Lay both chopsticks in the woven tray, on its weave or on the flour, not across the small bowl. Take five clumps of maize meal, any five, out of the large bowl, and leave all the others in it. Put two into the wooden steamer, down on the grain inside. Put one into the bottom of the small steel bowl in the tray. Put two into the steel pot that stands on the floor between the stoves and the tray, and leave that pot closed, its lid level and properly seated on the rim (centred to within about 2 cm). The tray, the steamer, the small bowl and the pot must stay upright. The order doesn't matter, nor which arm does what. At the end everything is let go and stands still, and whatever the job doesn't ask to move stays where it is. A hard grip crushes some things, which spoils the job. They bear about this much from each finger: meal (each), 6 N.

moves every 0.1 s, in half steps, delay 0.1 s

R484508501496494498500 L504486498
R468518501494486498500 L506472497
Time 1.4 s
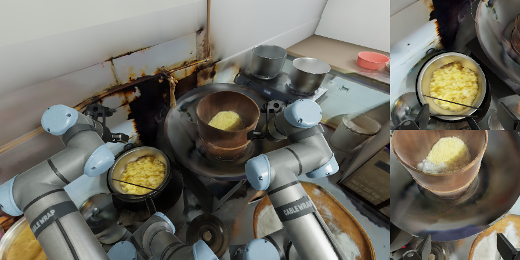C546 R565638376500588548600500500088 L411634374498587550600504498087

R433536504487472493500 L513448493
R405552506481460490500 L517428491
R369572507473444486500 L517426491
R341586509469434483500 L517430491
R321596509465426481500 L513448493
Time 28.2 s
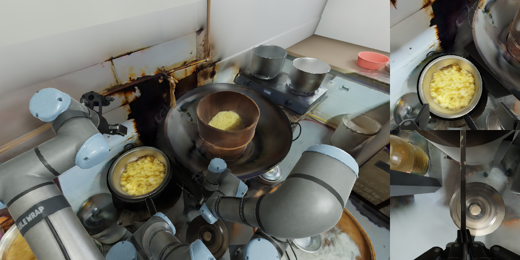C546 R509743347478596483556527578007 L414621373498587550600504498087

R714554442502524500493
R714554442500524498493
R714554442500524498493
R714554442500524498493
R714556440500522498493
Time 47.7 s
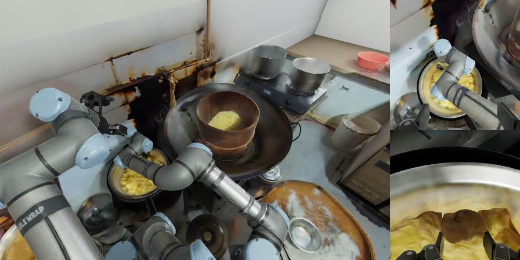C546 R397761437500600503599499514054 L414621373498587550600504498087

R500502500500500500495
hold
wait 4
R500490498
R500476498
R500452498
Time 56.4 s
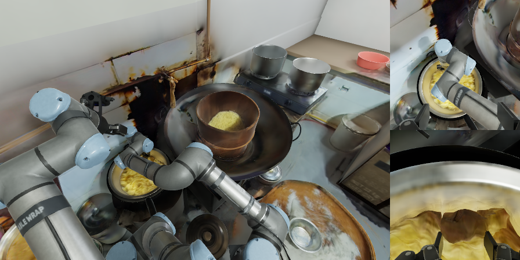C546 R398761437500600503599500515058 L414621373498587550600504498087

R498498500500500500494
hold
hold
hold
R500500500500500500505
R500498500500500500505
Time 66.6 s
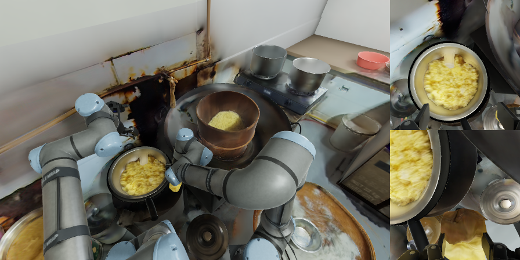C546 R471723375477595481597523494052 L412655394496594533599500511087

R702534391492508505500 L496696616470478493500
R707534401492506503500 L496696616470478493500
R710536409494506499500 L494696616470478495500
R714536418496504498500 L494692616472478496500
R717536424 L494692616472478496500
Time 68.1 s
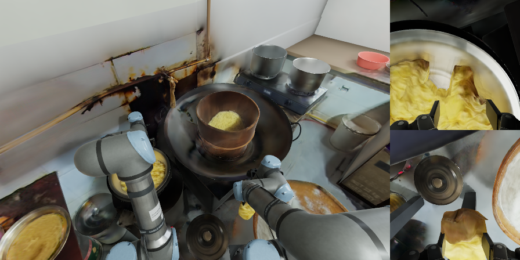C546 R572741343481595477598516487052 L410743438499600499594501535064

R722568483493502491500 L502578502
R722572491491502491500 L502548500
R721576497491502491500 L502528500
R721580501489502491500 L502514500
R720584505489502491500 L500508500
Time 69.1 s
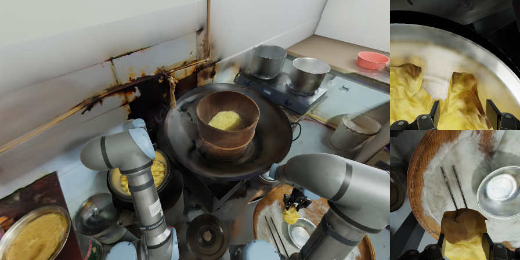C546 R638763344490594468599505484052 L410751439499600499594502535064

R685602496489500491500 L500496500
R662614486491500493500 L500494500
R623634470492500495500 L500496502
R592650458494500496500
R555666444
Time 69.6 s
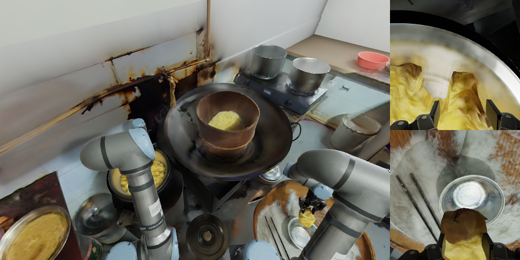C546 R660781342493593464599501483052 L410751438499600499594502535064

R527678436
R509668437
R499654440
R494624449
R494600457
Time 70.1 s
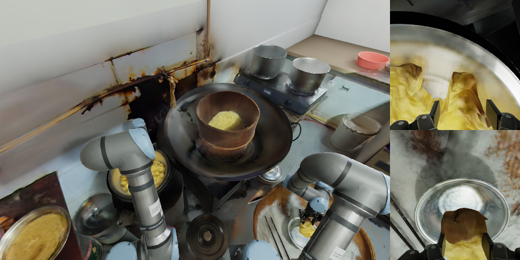C546 R663802334494593463599500483052 L410751439499600499594502535064

R493578465
R494562471
R496544480
R497530488
R499518492
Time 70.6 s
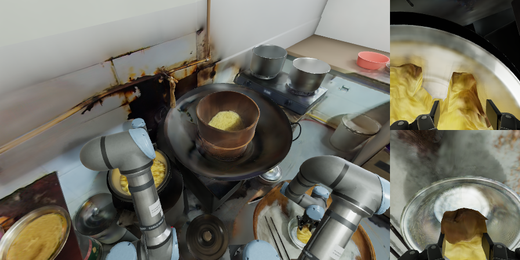C546 R662812330494593463599500483052 L410751439499600499594502535064

R498510496
R500506496
hold
hold
hold
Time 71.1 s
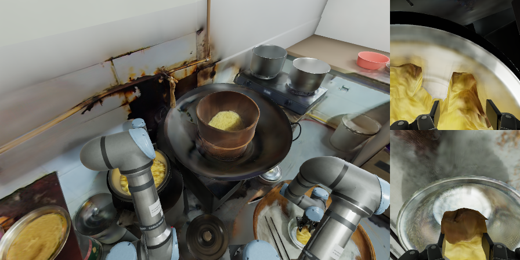C546 R662814329494593463599500483052 L410751439499600499594502535064

hold
hold
R500496502500500500524 L500518496500502500500
R500496502500500500524 L502536496500504500500
R500496502500500500524 L505560492500508500500
R500496502500500500524 L505580490500510500500
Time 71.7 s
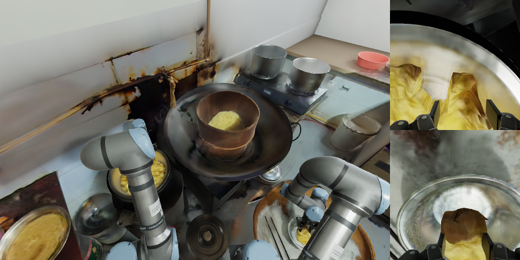C546 R662813329493593463599500483068 L410754438499600499594502534064

R500484502500500500514 L505576492500510500500
R500472502 L505568492500508500500
R500446502 L502554496
R500422500 L502544496
R498396500 L500530498
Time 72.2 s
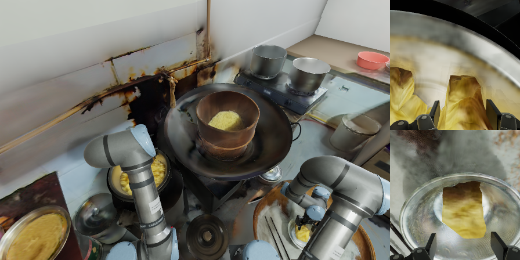C546 R662807330493593463599500483075 L410764438499600499595502530064

R498374500 L500520498
R498372500 L500512498
R498374500 L500506498
R498394500
R498414500
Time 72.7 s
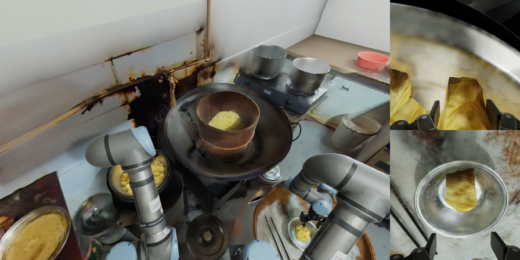C546 R662790330493593463599500483075 L410766437499600499595502530064

R498444500
R498466500
R498482500
R498492500
hold
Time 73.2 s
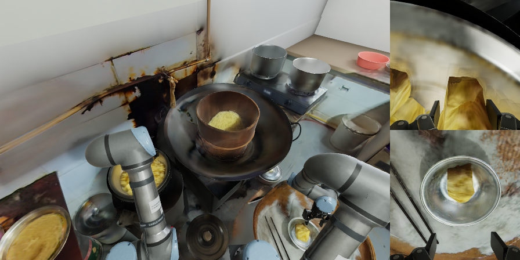C546 R662783330493593463599500483075 L410766437499600499595502530064

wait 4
L498502500
L494506499
L492508499
L488510497
L490510497500500500488
L492510497500500500488
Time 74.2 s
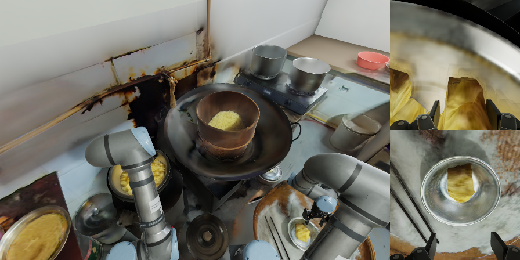C546 R662783330494593463599500483075 L410766437499600499595502530064

L494508498500500500488
L496506500
L498504500
hold
hold
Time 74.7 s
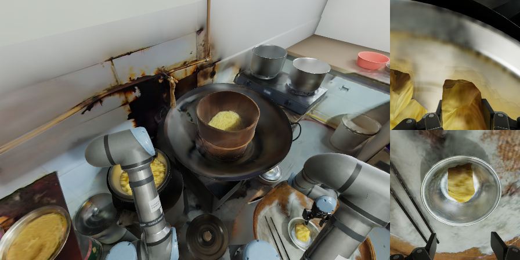C546 R662783330493593463599500483075 L409767437499600499595502530052

hold
hold
L500500500500500500505
L500500500500500500505
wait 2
L500500500500500500495
L500500500500500500494
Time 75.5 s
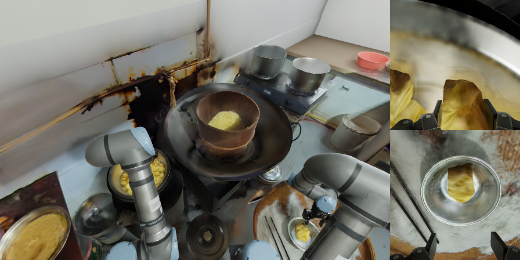C546 R662783330493593463599500483075 L409767437499600499595502530057

L500500500500500500494
hold
hold
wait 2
L500498500500500500505
L500498500500500500505
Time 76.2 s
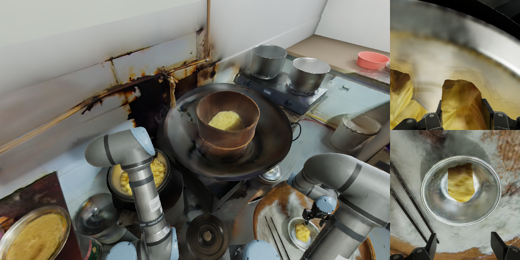C546 R662783330493593463599500483075 L409767437499600499595502530051

hold
L500500500
L500500500500500500495
L500500500500500500494
L500500500500500500494
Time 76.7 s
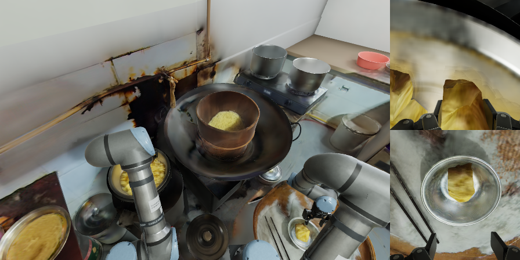C546 R662783330493593463599500483075 L409767437499600499595502530056

hold
hold
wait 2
L500500500500500500505
L500498500500500500505
hold
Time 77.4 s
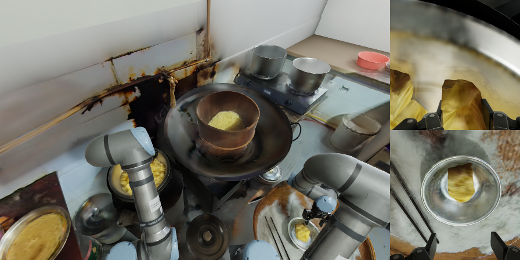C546 R662783330493593463599500483075 L409767437499600499595502530050

L500500500
L500500500500500500495
L500500500500500500495
L500500500500500500495
hold
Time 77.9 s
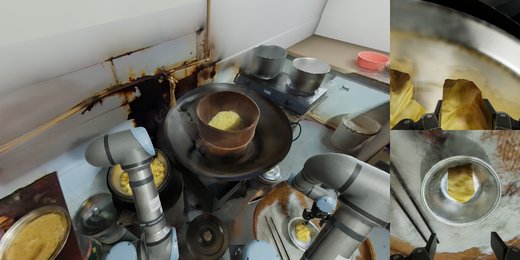C546 R662783330493593463599500483075 L409768437499600499595502530050

hold
hold
L500500500500500500505
L500498500500500500505
hold
L500500500
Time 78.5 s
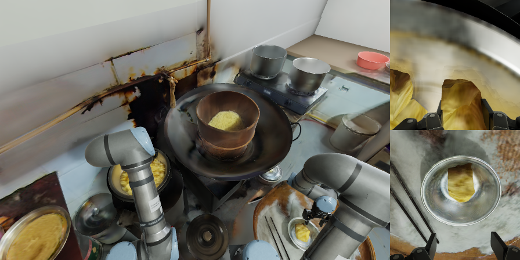C546 R662783330493593463599500483075 L409767437499600499595502530055

L500500500500500500495
L500500500500500500495
L500500500500500500495
hold
hold
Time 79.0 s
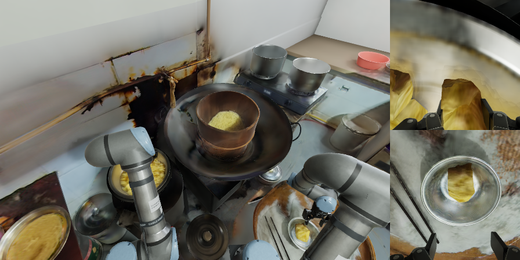C546 R662783330493593463599500483075 L409767437499600499595502530050

hold
L500500500500500500505
L500500500500500500505
hold
hold
L500500500500500500495
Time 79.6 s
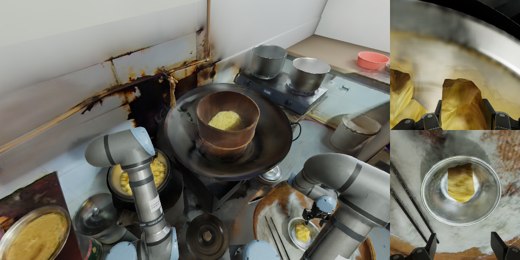C546 R662783330493593463599500483075 L409767437499600499595502530055

L500500500500500500495
L500500500500500500495
hold
hold
hold
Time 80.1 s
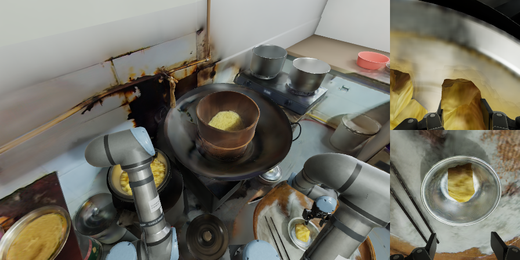C546 R662783330493593463599500483075 L409767437499600499595502530049

L500500500500500500505
L500500500500500500505
hold
hold
L500500500500500500495
L500500500500500500494
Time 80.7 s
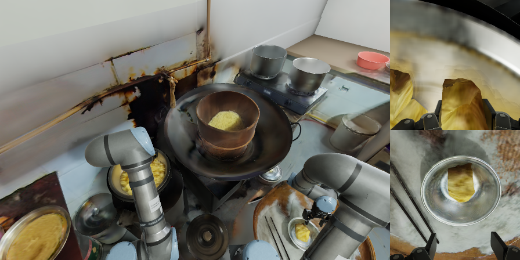C546 R662783330493593463599500483075 L409767437499600499595502530055

L500500500500500500494
hold
hold
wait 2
L500500500500500500505
L500500500500500500505
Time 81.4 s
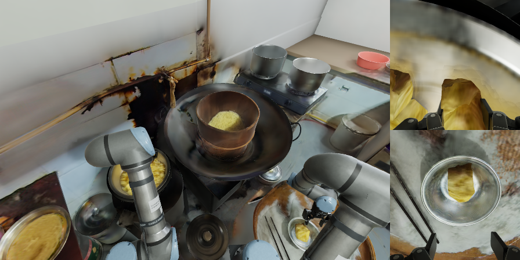C546 R662783330493593463599500483075 L409767437499600499595502530049

hold
hold
L500500500500500500495
L500500500500500500495
L500500500500500500494
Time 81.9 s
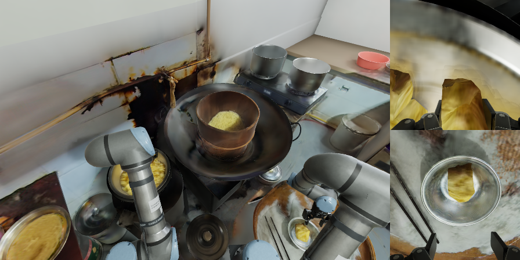C546 R662783330493593463599500483075 L409767437499600499595502530054

hold
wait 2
L500490500
L500478500
L500458500
L500442500
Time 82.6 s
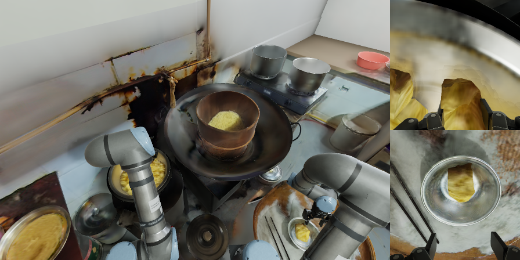C546 R662783330493593463599500483075 L409766437499600499595502530048

L500414500
L500390502
L500360502
L500338502
L500338502
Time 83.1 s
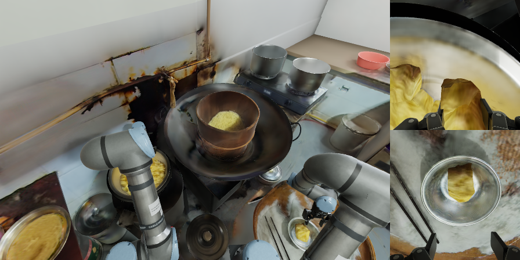C546 R662783330493593463599500483075 L409748437499600499595502530048

L500342502
L500370500
L500394500
L500428500
L500456500
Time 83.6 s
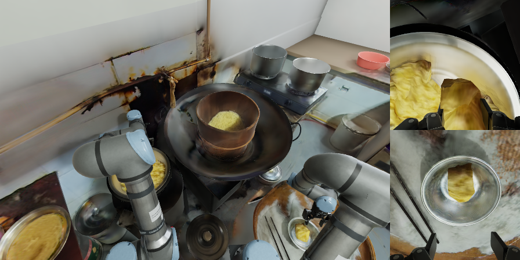C546 R662783330493593463599500483075 L409731437499600499595502530048

L500474502
L500486502
L500492502
L500496502
hold
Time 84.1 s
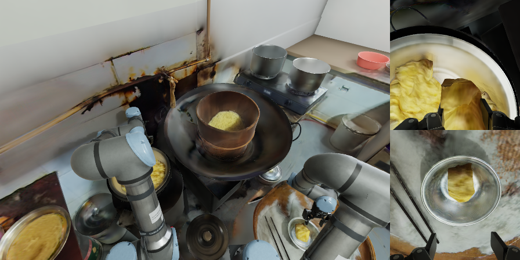C546 R662783330493593463599500483075 L409728437499600499595502530048

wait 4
L500482500
L500462500
L504428500
L508398501
L530384507
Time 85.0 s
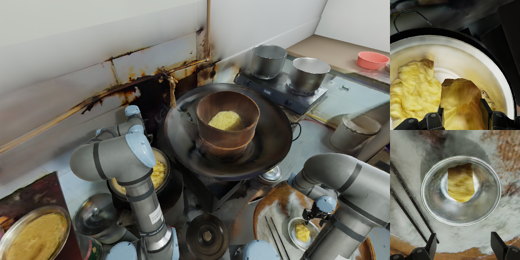C546 R662783330493593463599500483075 L409722437499600499595502530048

L549376510502500500500
L587376519504500500500
L618374526506500499500
L646372532508500499500
L666368536508500499500
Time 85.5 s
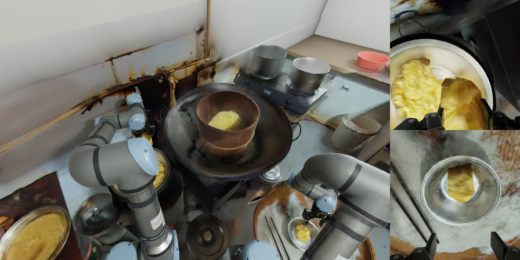C546 R662783330493593463599500483075 L420703440499600501595501530048

L676366537508498497500
L681366537508498497500
L683364538510498497500
L685364538510500497500
L685366540510500499500
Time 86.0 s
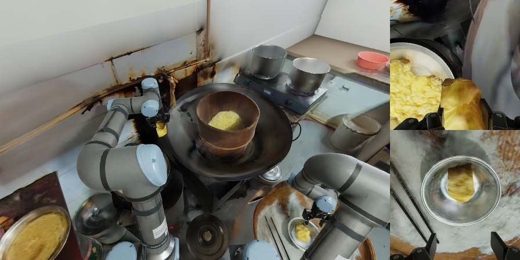C546 R662783330493593463599500483075 L449681447500600507595498531048

L687368540508500499500
L687368540508500499500
L685368540508500499500
L689376540508500497500
L693384542508498497500
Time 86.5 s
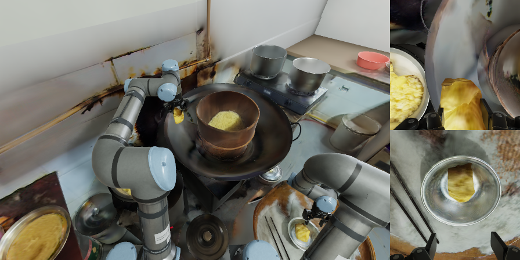C546 R662783330493593463599500483075 L477660453501599512595495531048

L699410545508498495500
L705436549508498495500
L695478549506498495500
L683510548504498494500
L659556546
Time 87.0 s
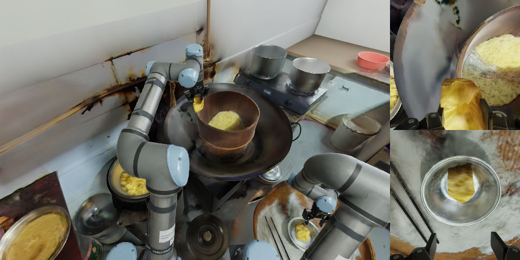C546 R662783330493593463599500483075 L504651460503599516595492531048

L637590542500496498500
L617632540
L603664541498496502500
L593690540496498502500
L585706539494498503500
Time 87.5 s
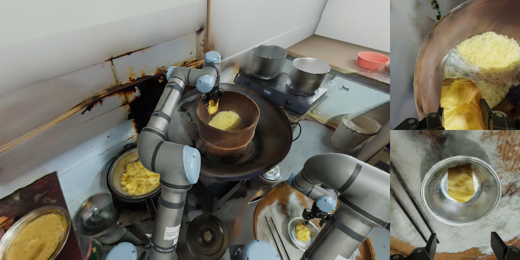C546 R662783330493593463599500483075 L522667467504599516594491533048

L571714538494498503500
L559716535
L543714532
L530712529
L518692526
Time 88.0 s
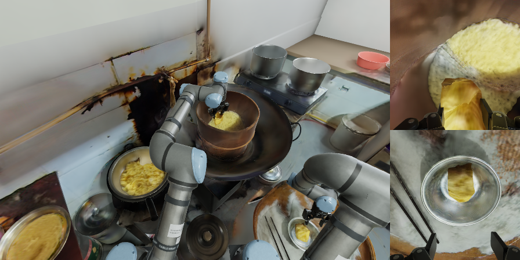C546 R662783330493593463599500483075 L532698472503599514594493534048

L510674521
L507640517
L503612512
L501586508
L501570506
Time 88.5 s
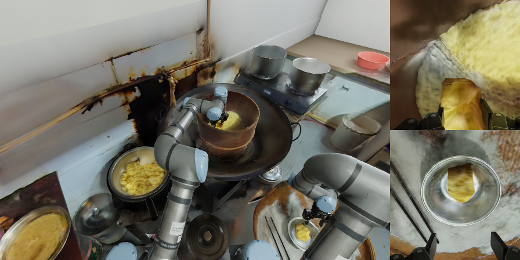C546 R662783330493593463599500483075 L533720475502599514594493534048

L500550504
L500536502
L500524500
L500516500
L498512500
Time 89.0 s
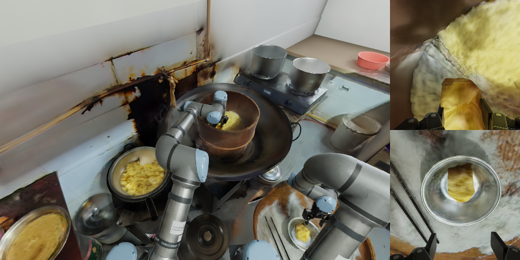C546 R662783330493593463599500483075 L533725476502599514594493534048

L498506500
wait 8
L502496500
L502496500
L502496500
L502496500
hold
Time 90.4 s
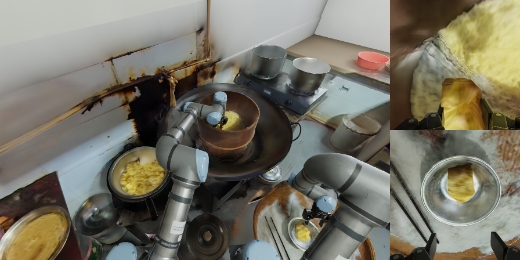C546 R662783330493593463599500483075 L533726476502599513594493534048

hold
hold
hold
hold
L500500500500500500527
L500500500500500500527
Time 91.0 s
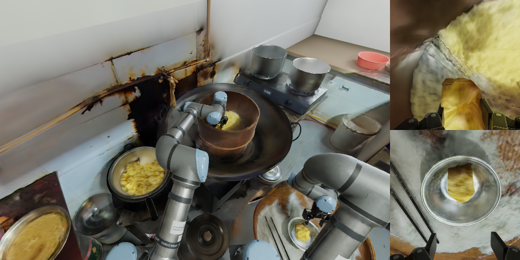C546 R662783330493593463599500483075 L533726476502599513594493534048

L500500500500500500527
L500500500500500500527
R482500500502500498500 L500480498500500500511
R464502501 L499462494
R423502504506500495500 L497424490
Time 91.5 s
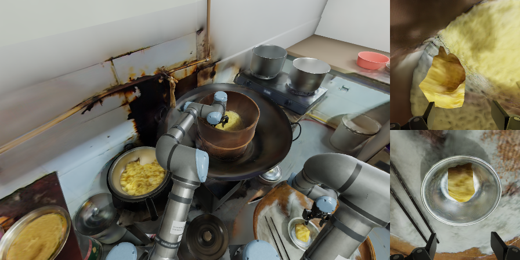C546 R661783329494593463599500483075 L533725476502599514594493534075

R391502505511500493500 L497392484
R349502507515500489500 L492352477500504502500
R319502507517500487500 L488322471500510502500
R297502509517500485500 L473302464497526508500
R283502508519498486500 L459292458497540514500
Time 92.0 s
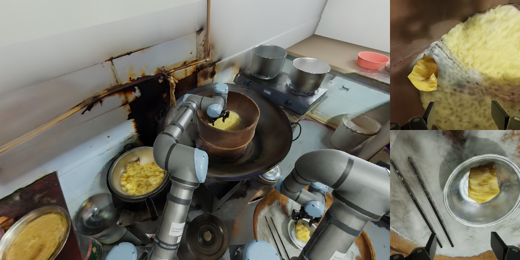C546 R641784331498595469599496483075 L532705473502599514595494532075

R277502507519498486500 L438304453494554518500
R273502505519498486500 L420318449494562520500
R273504505519498486500 L397352441493562515500
R273504505517498483500 L379380436491560509500
R273512505513498483500 L354418425490554501500
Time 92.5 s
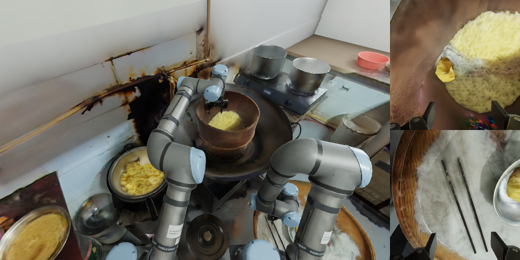C546 R603785333507598479598489484075 L520676465497599511600503500075

R275518505509498483500 L333448416486550495500
R277530505504496480500 L315478410487546491500
R281538508500496480500 L303498407487542487500
R283554508494496479500 L301530409487536489500
R287564508490494481500 L301554411489530489500
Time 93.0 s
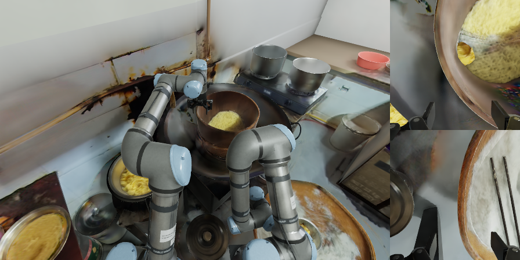C546 R569790335517597481597480485075 L493672452503600504597498477075

R291582506489494487512 L308588420491522491500
R295596507489494493512 L316612426493516493500
R303616505492494503512 L323632435494512496500
R311630504495494514512 L330644439496508498500
R321644501498494524506 L334652444496506498500
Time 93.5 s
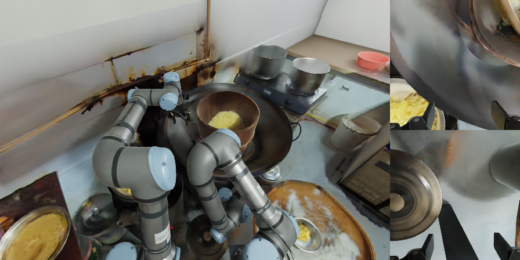C546 R542803337520595477597477489087 L468686443507600500595494469075

R327654499501496532500 L336656444496506498500
R346648497503496534500 L336658444496506498500
R362640496503496534500 L336658444498506498500
R390616497503496530500 L338660444
R412592497502498524500 L338660446498504500500
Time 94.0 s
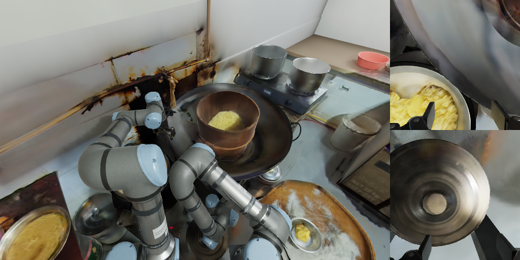C546 R516826337504598479599494491087 L441711434508600499594492466075

R442562497501498516500 L342654446
R466538497501498510500 L346654447496504500500
R482522498 L368646453
R492512497 L389638460
R496506498 L422636471
